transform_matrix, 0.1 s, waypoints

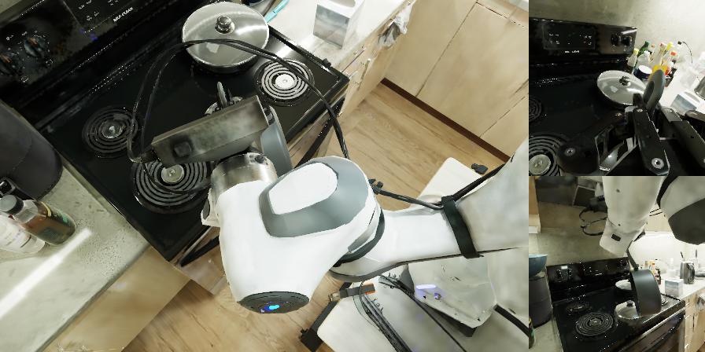R 515 180 403, 77 -56 -29, -51 -82 25, 11. Camera 243 397 866, 27 -31 -91, -76 -65 0
matrix: 0.379 -0.506 0.775 0.515 0.052 -0.824 -0.564 0.180 0.924 0.254 -0.286 0.403; gripper: 0.011

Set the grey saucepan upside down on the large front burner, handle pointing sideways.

matrix: 0.460 -0.359 0.812 0.544 0.313 -0.791 -0.526 0.250 0.831 0.496 -0.252 0.380; gripper: 0.000
